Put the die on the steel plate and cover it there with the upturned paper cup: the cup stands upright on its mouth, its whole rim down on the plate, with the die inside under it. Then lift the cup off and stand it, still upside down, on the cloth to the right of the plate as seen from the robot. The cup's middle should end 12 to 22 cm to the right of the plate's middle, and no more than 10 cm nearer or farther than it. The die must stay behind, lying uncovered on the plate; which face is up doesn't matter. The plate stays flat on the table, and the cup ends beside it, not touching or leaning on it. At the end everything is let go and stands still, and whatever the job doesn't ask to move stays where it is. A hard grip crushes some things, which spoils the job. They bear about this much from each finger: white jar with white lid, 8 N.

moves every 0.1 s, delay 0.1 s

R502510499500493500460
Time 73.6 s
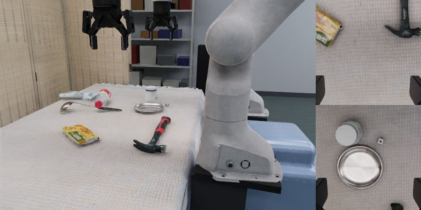C517 R503518555499600500595501468085e618435520 L465519437501600500595499469085e577435401

R503520499500485500460
R505531498500478500460
R507539498500474500468
R509543499501473499482
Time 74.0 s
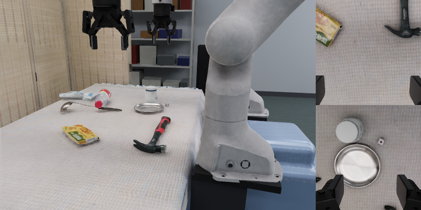C517 R504521555498600499598502481048e618435521 L465519437501600500595499469085e577435401

R509544499501472499493
R508543499501472499500
R507543499501472499500
R507543500501472499500
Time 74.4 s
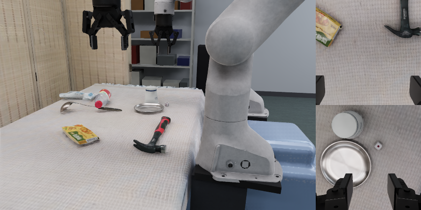C517 R506532554498600499600502508036e618435524 L465519437501600500595499469085e577435401

R507544500501472499500
R507544500501472499500
R507544499501471499500
R506544499501471498500
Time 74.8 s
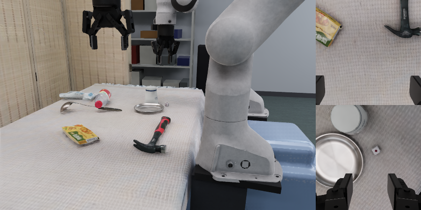C517 R508542554498600499594502535036e616434528 L465519437501600500595499469085e577435401

R506544499501471498500
R506544499501472498500
R506544499501472498500
R506545500501472498500
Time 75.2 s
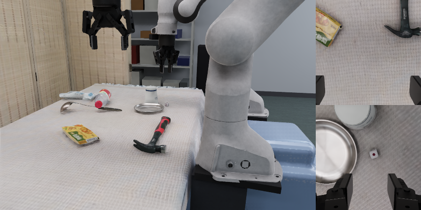C517 R509553553498600499580502560036e611432532 L465519437501600500595499469085e577435401

R505545500501472498500
R505545500501472498500
R505545500501472498500
R505543500501473498500
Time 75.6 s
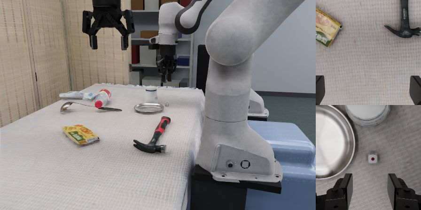C517 R510564553498600499561502579036e602429535 L465519437501600500595499469085e577435401

R505539500501476498500
R504535501501479498500
R504525501501486498500
R503522502501491498500
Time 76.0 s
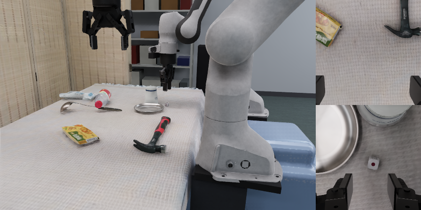C517 R511573552498600499542502591036e590427538 L465519437501600500595499469085e577435401

R503518502501494498500
R502517502501496499500
R502517502501497499500
R502517502501497499500
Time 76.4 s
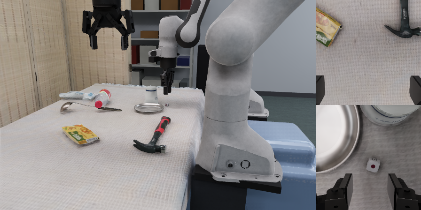C517 R511577552499600499538501593036e584427538 L465519437501600500595499469085e577435401

R503518502501498498500
R503517502
R502514502
R501511502
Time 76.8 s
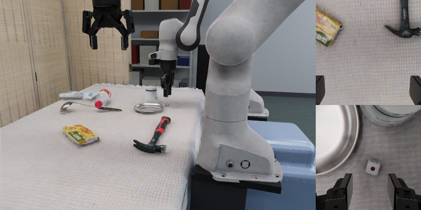C517 R511580552499600500537500593036e579427538 L465519437501600500595499469085e577435401

R501508502
R500507502
R500506502
R500506502
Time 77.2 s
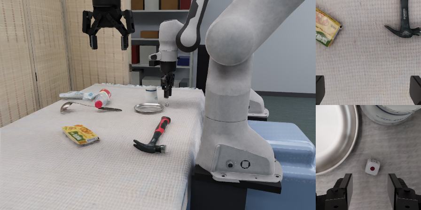C517 R511581552500600500536500593036e577427538 L465519437501600500595499469085e577435401

R500505502
R499503501
hold
hold
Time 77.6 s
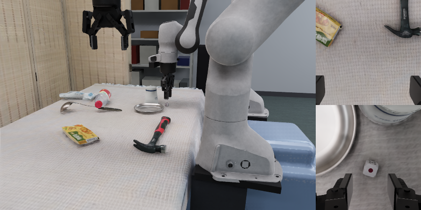C517 R511582553501600500536499593036e575428538 L465519437501600500595499469085e577435401

hold
R501498499
R501498499
R501498499
R501498499
R501498499
R501498499
R501498499
R501509500
R501520500
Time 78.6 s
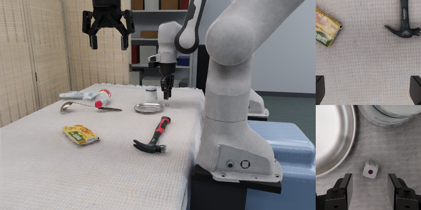C517 R511582553501600500536499593036e573428538 L465519437501600500595499469085e577435401

R502527500
R504532501
R505527502502498498500
R503519503503498498500
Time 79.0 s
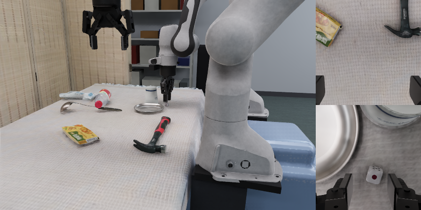C517 R511587552498600498537503593036e567429537 L465519437501600500595499469085e577435401

R500512503502499498464
R497506502501499499464
R496504502501499499465
R497504502501499499481
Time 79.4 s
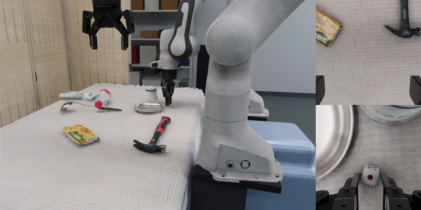C517 R512590553499600499536501593017e561430535 L465519437501600500595499469085e577435401

R498504502501500499485
R499504502501500499485
R500503501501500499485
R500502501
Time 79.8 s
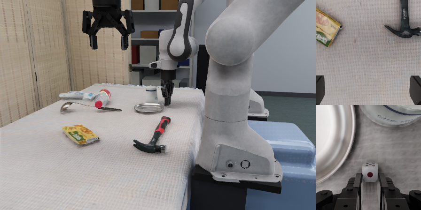C517 R511590553500600499535501594015e560430535 L465519437501600500595499469085e577435401

R501502501
R501502501
R501502501
R501490501
R501478501
R495461497500500500490e568489518
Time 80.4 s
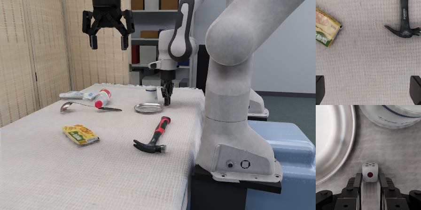C517 R511590553500600501534499594015e561430536 L465519437501600500595499469085e577435401

R490445490498498501490
R477448479497496502490
R468458471496495504490
R468474467497495503490
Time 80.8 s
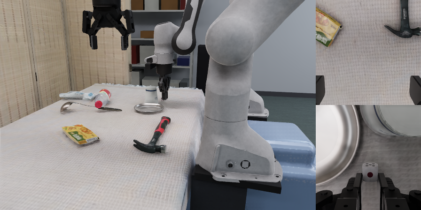C517 R507582553502600502531497595015e570428538 L465519437501600500595499469085e577435401

R470488464497495501490
R473496467498495499490
R476500473498496498490
R479502480499496498490
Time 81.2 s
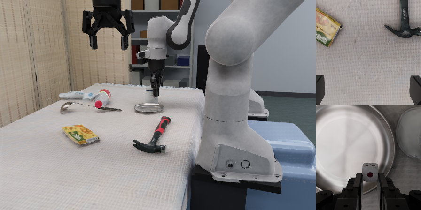C517 R497577544498600501526499596015e571428537 L465519437501600500595499469085e577435401

R484502486499496498490
R490505490499497498490
R495506492498497499490
R497507493498497499490
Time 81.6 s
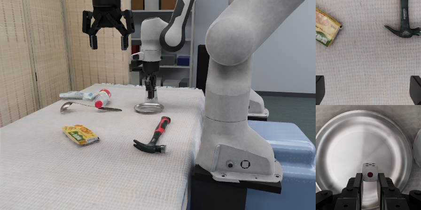C517 R492579541500600502524498597015e565429534 L465519437501600500595499469085e577435401

R497507493498497500490
R496506493498498500490
R496506493498498501490
R496505493498498501490
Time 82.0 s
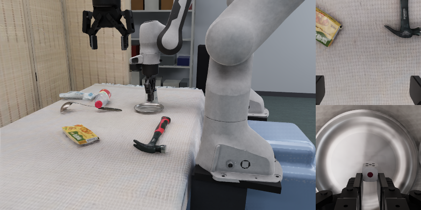C517 R491582540501600502522498598015e560430532 L465519437501600500595499469085e577435401

R497502494
R498499495
R498497495
R498495495
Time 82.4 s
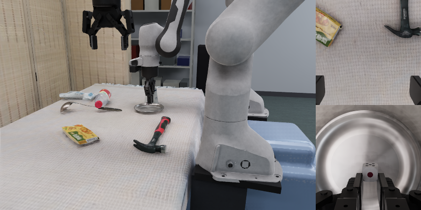C517 R491584540501600502521498598015e557431530 L465519437501600500595499469085e577435401

R498495494
R498495494
R499495495
R500495496
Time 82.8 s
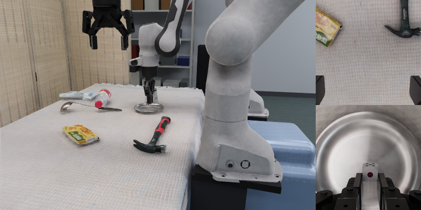C517 R490584539501600501521499598015e557431530 L465519437501600500595499469085e577435401

R500496498
R501496499
R501496500
R501496500
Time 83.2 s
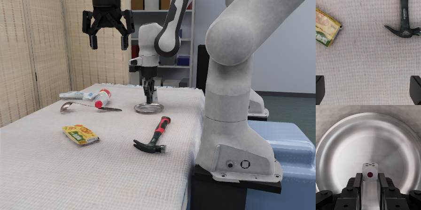C517 R490584538500600501520499598015e557431530 L465519437501600500595499469085e577435401

R501496500
R502497500
R503498499
R504499499
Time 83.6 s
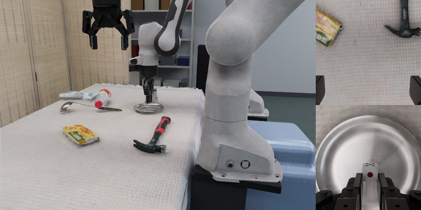C517 R489583539499600500520500598015e558431530 L465519437501600500595499469085e577435401

R504500499
R505501499
R504501499
R502500500
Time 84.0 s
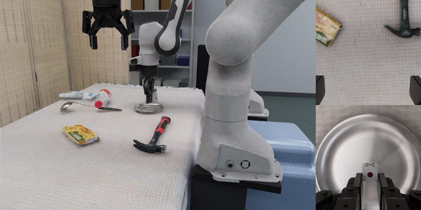C517 R490583538500600500520500598015e558430530 L465519437501600500595499469085e577435401

hold
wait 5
R501505500
R503510499
R503512499
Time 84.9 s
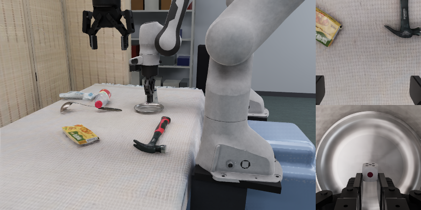C517 R491583538500600500520500598015e559430531 L465519437501600500595499469085e577435401

R503515499
R501516500
R499518501
R498517502
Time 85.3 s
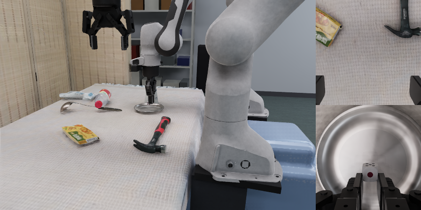C517 R492584537500600498520502598015e559430530 L465519437501600500595499469085e577435401

R497516504
R497515505503500500517
R496513505503500500517
R496512505503500500517
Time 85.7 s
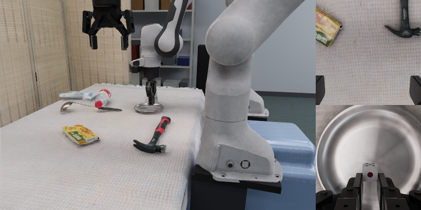C517 R492585537501600498520502598019e557431529 L465519437501600500595499469085e577435401

R495512505503501500509
R496511505
R497510504
R497506503
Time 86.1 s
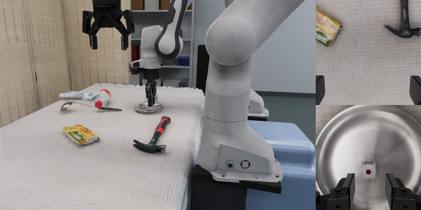C517 R492587537500600500519500598032e555432529 L465519437501600500595499469085e577435401

R497503502
R497499501
R498497500
R500497499
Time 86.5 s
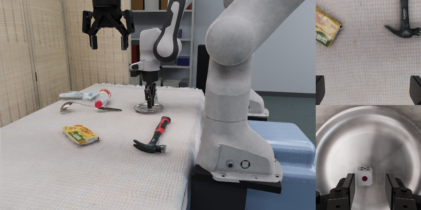C517 R491589538501600501520499598032e552433528 L465519437501600500595499469085e577435401

R502485498
R502473498
R503453503499499500540
R504435507498499501540
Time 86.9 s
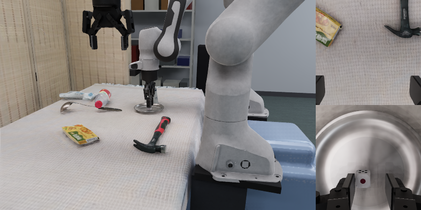C517 R490587539501600502521497598032e555432529 L465519437501600500595499469085e577435401

R505431521497499501540
R507435535496499502531
R509455543497499502518
R510475544498498501506
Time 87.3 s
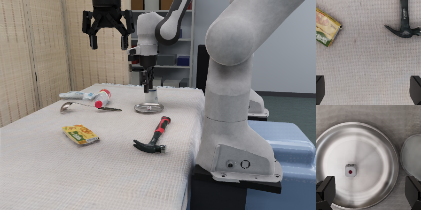C517 R489571546500600501522499597073e570428536 L465519437501600500595499469085e577435401

R510490537499497500500
R509498529500496498500
R507499519500496498500
R506500516500495498500
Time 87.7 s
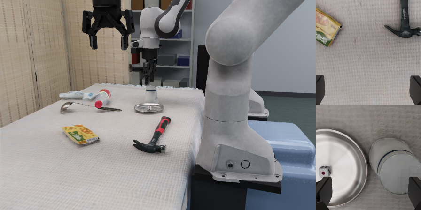C517 R490567558498600500524501597076e576428540 L465519437501600500595499469085e577435401

R506501515501495498500
R506502514501496498500
R506503514501496497500
R505503514501496497500
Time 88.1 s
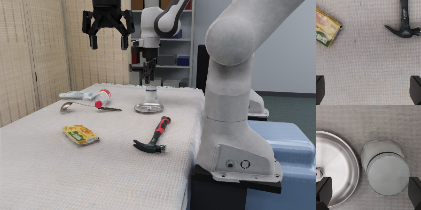C517 R490566561498600500524501597076e577428541 L465519437501600500595499469085e577435401

R505504514501496497500
R505504515500496497500
R506504512500496497500
R505503509500497498500
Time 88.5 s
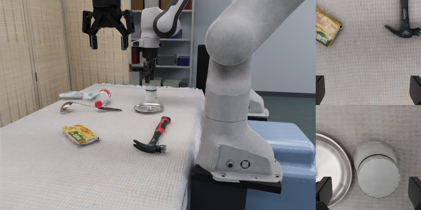C517 R490567564498600500523500597076e576428541 L465519437501600500595499469085e577435401

R505503505500497498500
R505502502500497498500
R505502502500497498500
R505502502500497498500
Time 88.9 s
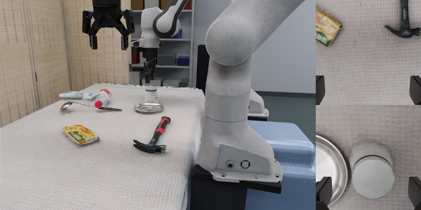C517 R490567566498600500523500597076e575428541 L465519437501600500595499469085e577435401

R505502502500497498500
R504502501
R502501501
hold
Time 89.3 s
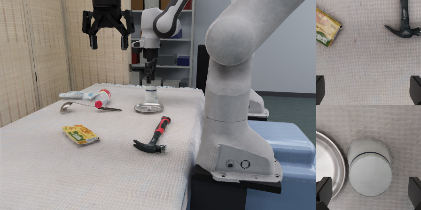C517 R491567566500600500521500598076e575428541 L465519437501600500595499469085e577435401

hold
hold
hold
R499508499
R499514499
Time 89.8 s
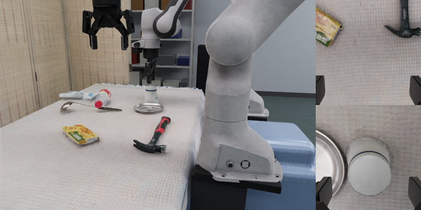C517 R491567566500600500520500598076e575428541 L465519437501600500595499469085e577435401

R499519499
R498519499
R498518499
R498516499
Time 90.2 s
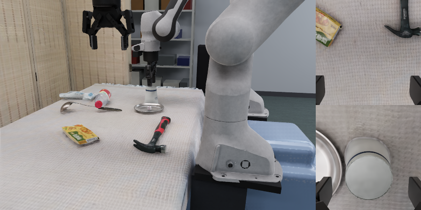C517 R492571567502600501519499598076e571428540 L465519437501600500595499469085e577435401

R497514498
R497512498499501502500
R497512498499502502500
R497511498499502502500
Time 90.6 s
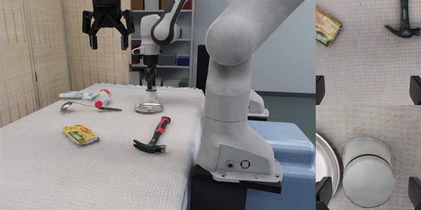C517 R492575566502600501519499598076e566429539 L465519437501600500595499469085e577435401

R497508499499502503500
R497505499
R497503499
R497501498
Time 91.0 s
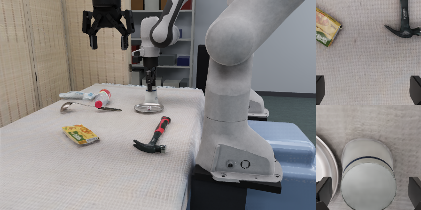C517 R492577567502600501519499598076e563430538 L465519437501600500595499469085e577435401

R497501498
R497501498
R498501498
R500502498
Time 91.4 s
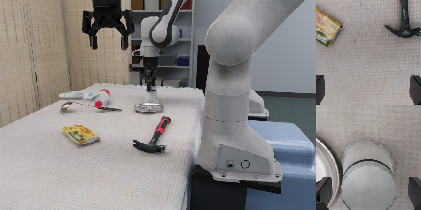C517 R491577567501600500520500598076e563430538 L465519437501600500595499469085e577435401

R501502498
R502502498
R502501498
R502500498
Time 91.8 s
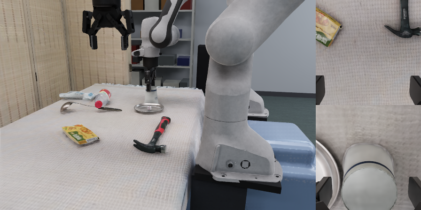C517 R491577567500600500521500598076e562430538 L465519437501600500595499469085e577435401

hold
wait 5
R500499500
R500500500
R500500500500500500479
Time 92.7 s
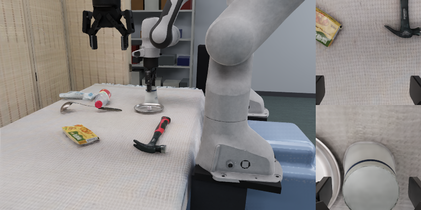C517 R491578566500600500520500598076e562430537 L465519437501600500595499469085e577435401

R500500500500500500479
R500500500500500500480
R500500500500500500495
hold
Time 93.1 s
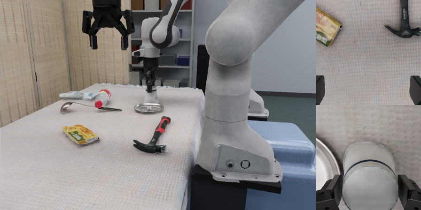C517 R491578566500600500520500598055e562430537 L465519437501600500595499469085e577435401

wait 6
R500493501
R500486501
R501476500
R501466499
R504467489
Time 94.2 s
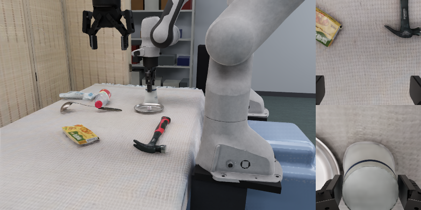C517 R491576566500600501519499598055e564429538 L465519437501600500595499469085e577435401

R505471481
R507478476
R510486475
R511491482
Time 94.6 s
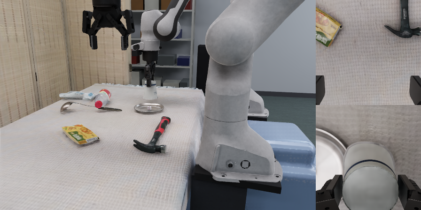C517 R491569561499600500520500598055e573428540 L465519437501600500595499469085e577435401

R511494487
R510495490
R509496491
R508496491
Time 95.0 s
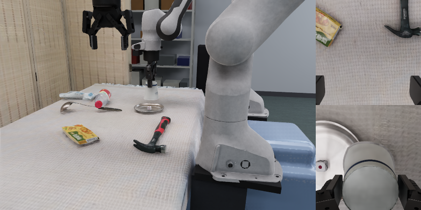C517 R492569557499600500519500598055e576428540 L465519437501600500595499469085e577435401

R508496491
R507495491
R507495492
R506494495
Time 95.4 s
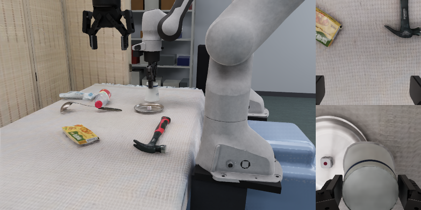C517 R493570554500600500520500598055e576428540 L465519437501600500595499469085e577435401

R505494497
R504494499
R504494499
R504494499
